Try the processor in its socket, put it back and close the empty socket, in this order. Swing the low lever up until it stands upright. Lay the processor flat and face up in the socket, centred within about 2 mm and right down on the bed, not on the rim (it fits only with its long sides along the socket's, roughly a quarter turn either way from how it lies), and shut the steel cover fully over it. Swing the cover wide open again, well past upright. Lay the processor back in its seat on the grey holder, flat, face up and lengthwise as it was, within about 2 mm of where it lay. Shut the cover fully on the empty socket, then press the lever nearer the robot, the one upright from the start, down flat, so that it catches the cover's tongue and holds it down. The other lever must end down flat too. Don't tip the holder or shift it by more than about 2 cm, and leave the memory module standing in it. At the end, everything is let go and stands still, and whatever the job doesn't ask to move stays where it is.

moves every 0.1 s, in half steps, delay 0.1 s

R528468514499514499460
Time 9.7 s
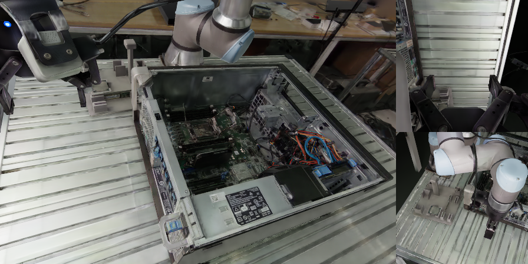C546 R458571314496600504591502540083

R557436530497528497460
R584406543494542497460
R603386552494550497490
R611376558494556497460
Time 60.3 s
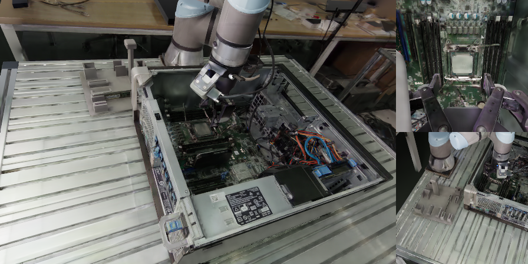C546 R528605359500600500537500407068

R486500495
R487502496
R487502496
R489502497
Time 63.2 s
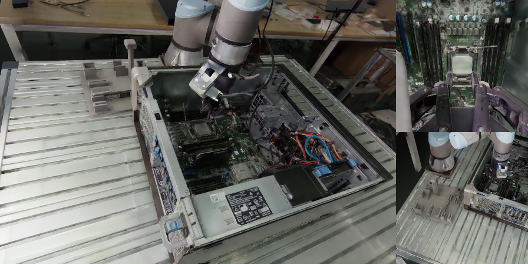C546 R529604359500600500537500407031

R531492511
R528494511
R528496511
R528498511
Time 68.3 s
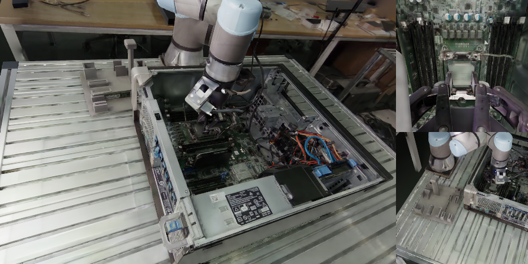C546 R528615359500600500537500407031

R501508501500500500522
R501508501500500500513
R501508501
R501508501
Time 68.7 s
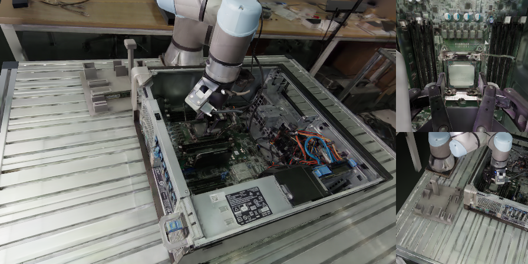C546 R528615359500600500537500407053

R500510500
R500510500
R500510500
R500506500
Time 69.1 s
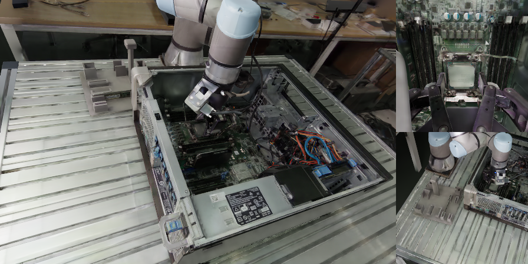C546 R528616359500600500537500407053

R501504501
hold
hold
hold
R500502500500500500484
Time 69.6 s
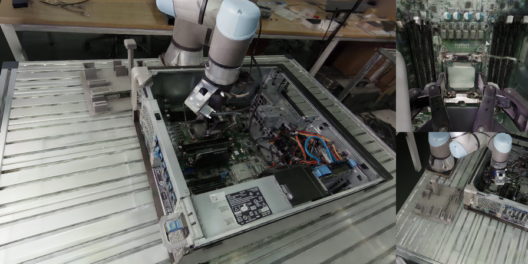C546 R528617359500600500537500407053

R500500500500500500484
R500500500500500500484
hold
R500500500500500500493
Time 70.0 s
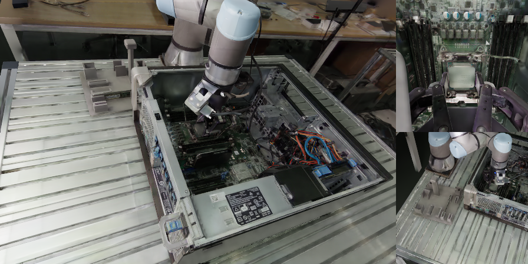C546 R528617359500600500537500407043

R500500500500500500494
R500500500500500500494
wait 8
R500492500
R500484500
R500448500
R500412497
R499376496500498500490
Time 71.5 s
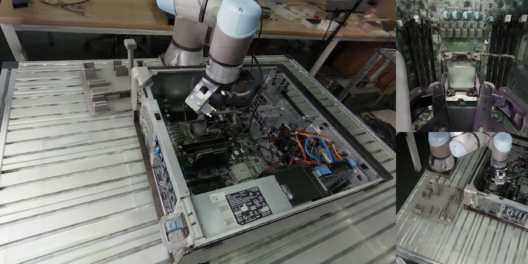C546 R528615360500600500537500407043

R497350497
R494358497501480501490
R489370497501466501490
R482390496503452500490
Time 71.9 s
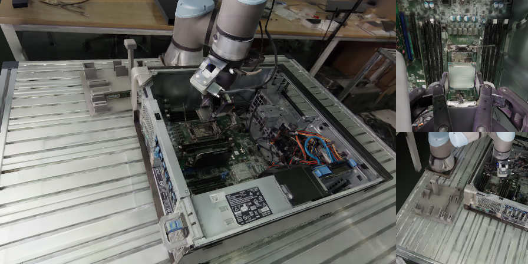C546 R528599359500600501539500408043

R474404492503442500490
R464414488504438501490
R456420485504436501490
R450426482504436501490
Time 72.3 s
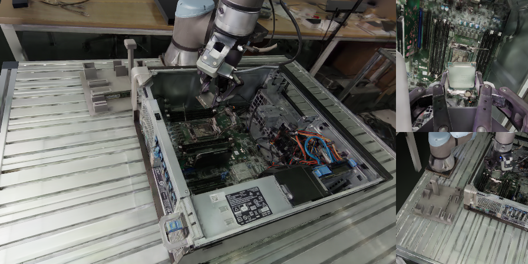C546 R525587359500600502559502419043

R446428481504436501490
R443430481504434501490
R443430481504434501490
R443432481504434501490
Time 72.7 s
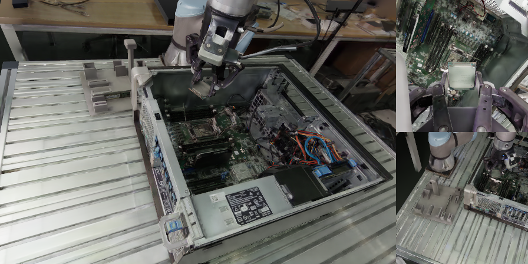C546 R519579356499600504578503438043

R443432481504434501490
R442434480504434501490
R442434480504434501490
R442434480504436501490
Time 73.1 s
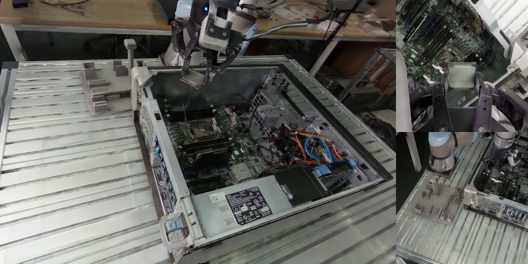C546 R512570354497600505594505465043

R442432480506436500490
R442432480506436500490
R440432481506434500490
R440434481504434501490
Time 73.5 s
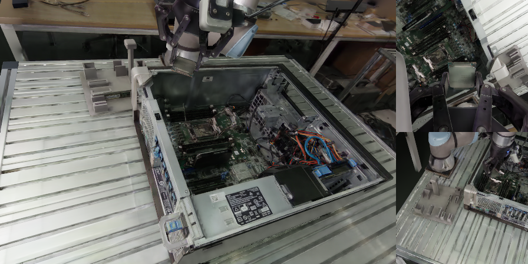C546 R505562352495600506600505492043

R440434481504434501490
R442434480504434501490
R442434480504434501490
R442434480504436501490
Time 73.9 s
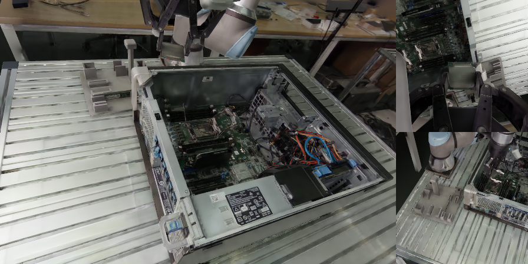C546 R499555350493600506598506516043

R443434481504436501490
R455448486503450500490
R469464492503466500490
R480478495503480500490
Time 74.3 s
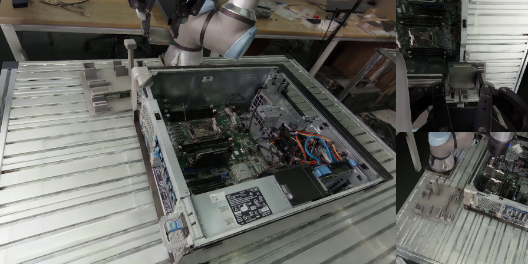C546 R493548347491599506591505541043

R489488497500490500490
R494494497
R496496499
hold
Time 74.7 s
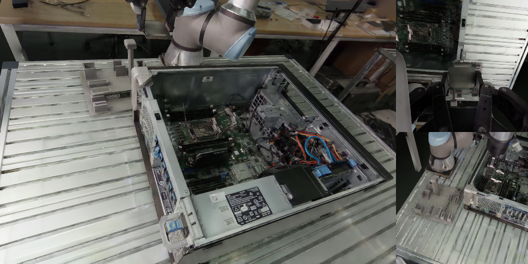C546 R491546347491599506588505547043

hold
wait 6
R490512502
R459540510
R415580524
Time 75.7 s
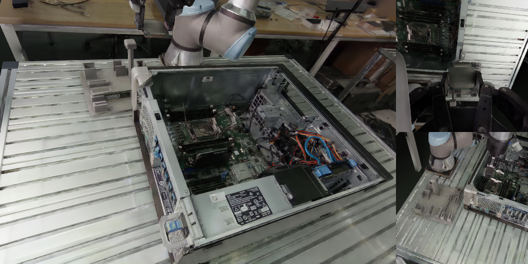C546 R490546347491599505588505547043

R368626547
R328668579
R358640571
R347662602
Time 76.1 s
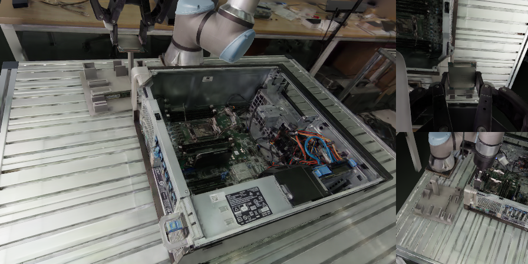C546 R474562352491599505588505547043

R352676632
R384642613
R390656639
R409656654
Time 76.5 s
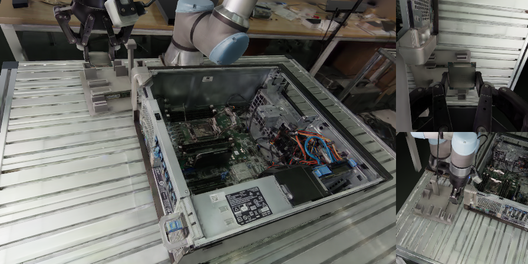C546 R457580366491599505588505547043

R424658664
R444644655
R466612623
R483574584
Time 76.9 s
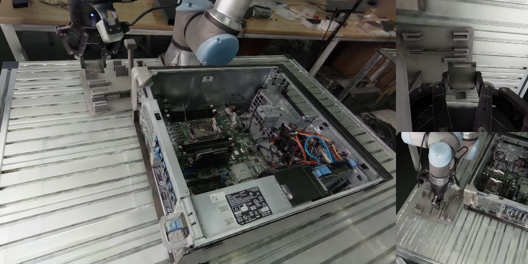C546 R449596382491599505588505547043

R494542550
R498522525
R499510513
R500506506
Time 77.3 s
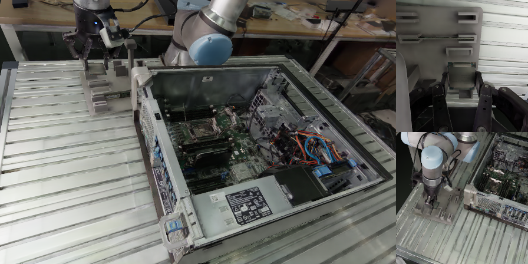C546 R447603390491599506588506547043

R500504503
hold
hold
hold
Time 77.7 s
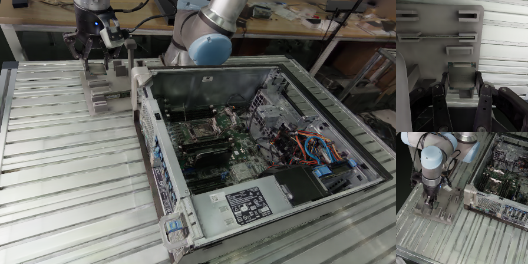C546 R447604391491599506588505547043

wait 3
R500516500
R497554500
R499588501
R503596503
R503578503
R504550501
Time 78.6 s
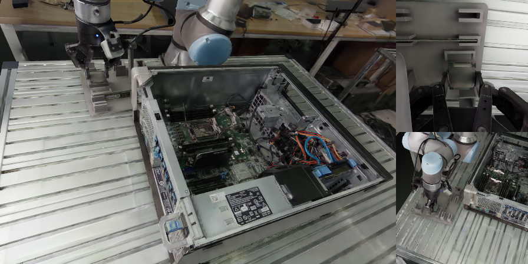C546 R447613391491599506588505547043

R504528501
R501514501
R501506501
hold
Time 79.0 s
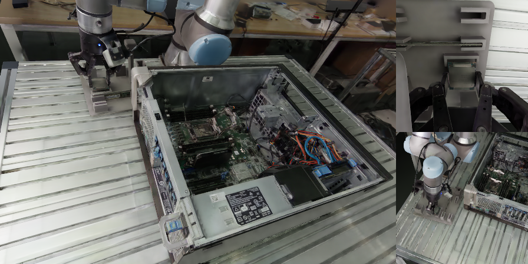C546 R447617391491599506588505547043

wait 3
R500502500
R500504500
R499506499
R500506500
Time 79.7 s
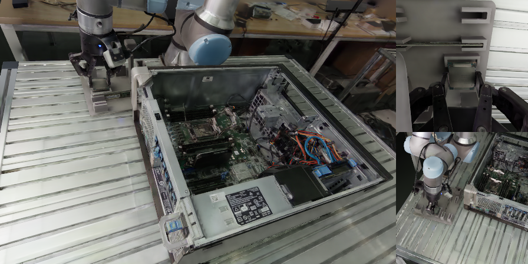C546 R447617391491599506588505547043

R500506500
R501506499
R501504499
R503502497
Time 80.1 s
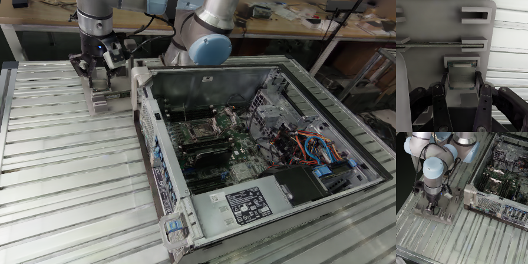C546 R447618391491599506588505547043

R504500496
R506500494
R504502496499500496490
R503502497496500493490
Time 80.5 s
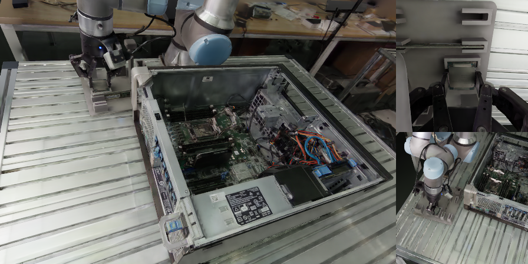C546 R447618391491599506588505547043

R503504497494500489490
R500504497493500487490
R499504499491500486490
R499504499491500486490
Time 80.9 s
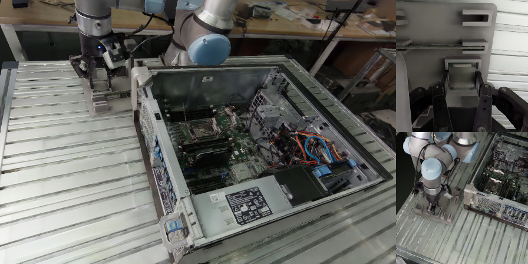C546 R448619390496600503588502547043

R499504499493500490490
R500504500496500493490
R500502500
hold
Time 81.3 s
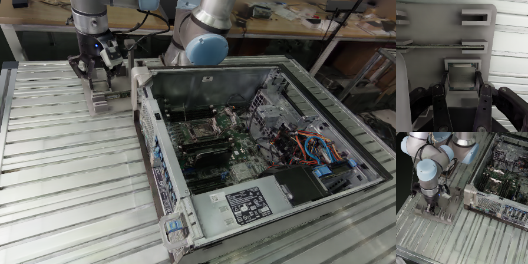C546 R448619390499600500588500547043

hold
hold
hold
R501500499500500500514
R501500499500500500510
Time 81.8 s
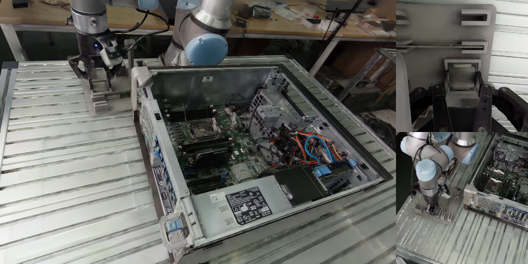C546 R448619390500600500588500547043

R501500499500500500510
R501500499500500500510
R501494499500500500507
R500488500
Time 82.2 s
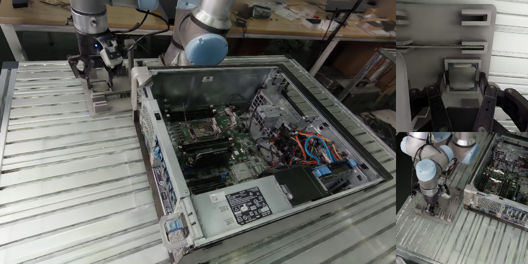C546 R448619390500600500588500547053

R503452497
R503416494
R515384479
R529362464500504500500
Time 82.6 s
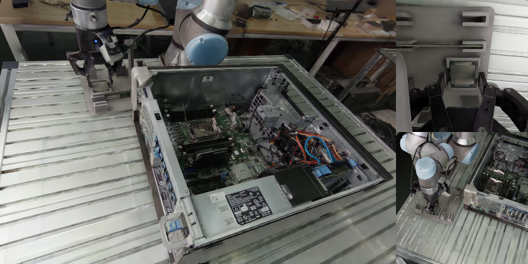C546 R448613390500600500588500547053

R550356448
R567354437500506500500
R584358434500508500500
R595362434500508500500
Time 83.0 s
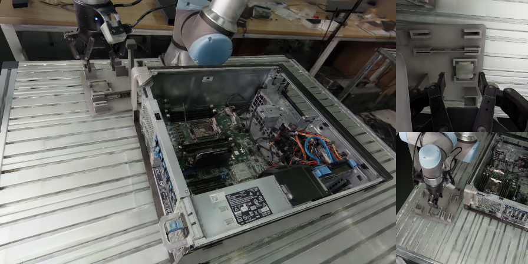C546 R453598384500600500589500545053

R602366435500508500500
R607368436500508500500
R611370438500508500500
R611370438500508500500
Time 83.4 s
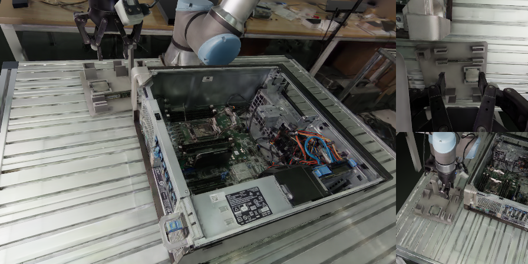C546 R465582376500600500591500542053

R612370439500508500500
R612370439499508501500
R612370439499508501500
R612370439499508501500
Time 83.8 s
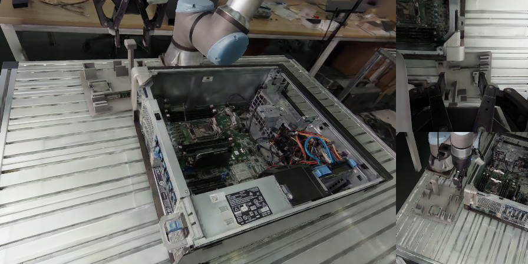C546 R478567369500600500592500539053

R612370439500508500500
R612370439500508500500
R586402455
R560432470
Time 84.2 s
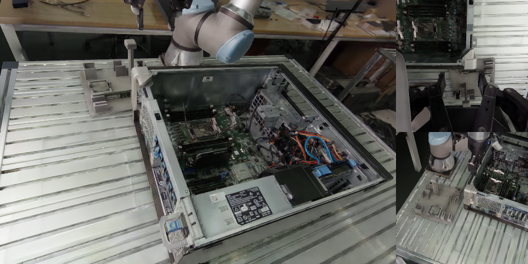C546 R491552361500600500593500536053

R535462484
R517480491
R508490497
R504494499
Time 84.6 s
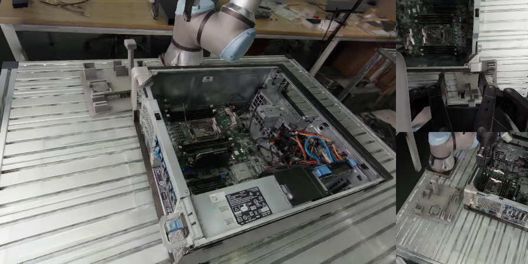C546 R497545359500600500594500535053

hold
hold
hold
hold
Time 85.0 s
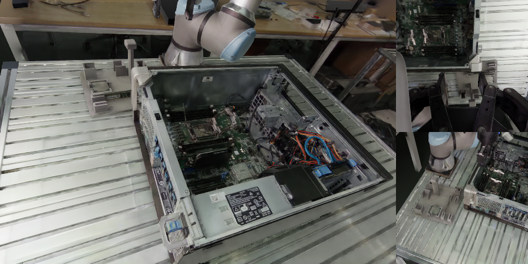C546 R497545358500600500594500535053

hold
R508514494
R538544484
R584592471
R640642468
R693686479
R665656491
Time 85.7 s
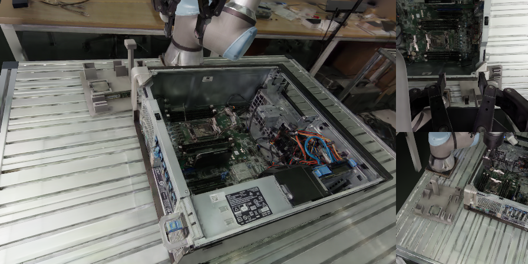C546 R506554355500600500594500535053

R691672516
R701678548
R660642547
R664644570
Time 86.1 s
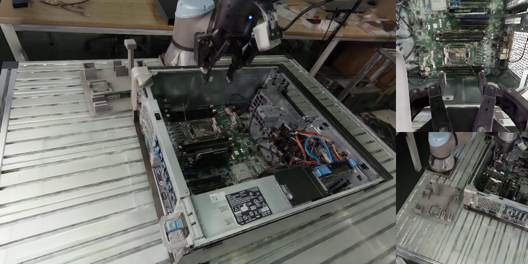C546 R529575356500600500594500535053

R645630580
R618608576
R584578560
R550548540
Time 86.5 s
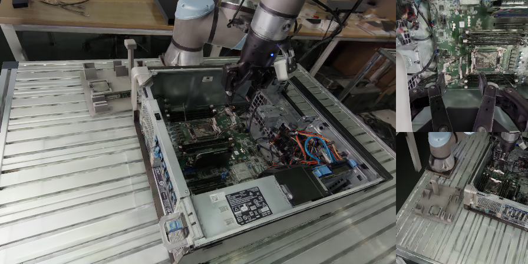C546 R547590364500600500594500535053

R526526522
R511512511
R506506506
R503504503
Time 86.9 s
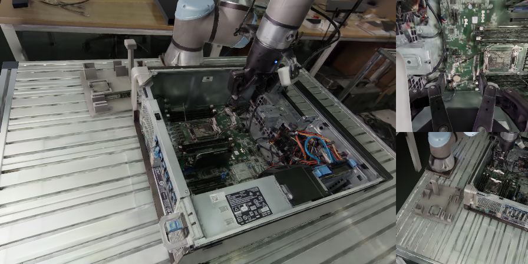C546 R551595367500600500594500535053

hold
hold
hold
hold
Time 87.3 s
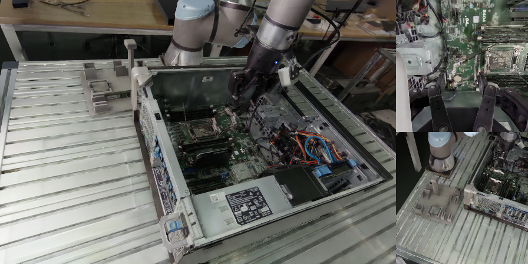C546 R552595368500600500594500535053

hold
R499510499500500500460
R499522499500500500460
R499528499500500500460
R497536500
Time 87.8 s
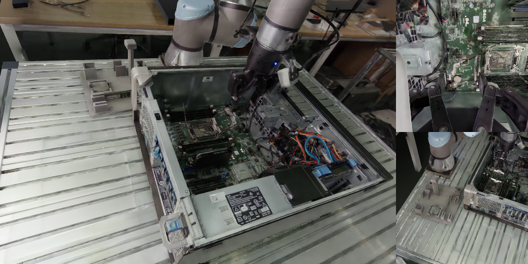C546 R552596368500600500594500535048

R496540499500500500460
R494540500500500500471
R493540499500500500485
R491538497500500500488
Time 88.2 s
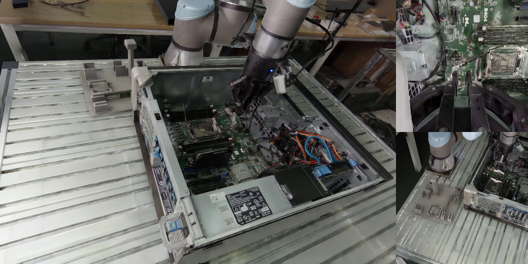C546 R551601368500600500594500535007

R483524495500500500494
R477512492
R467496488
R459484485
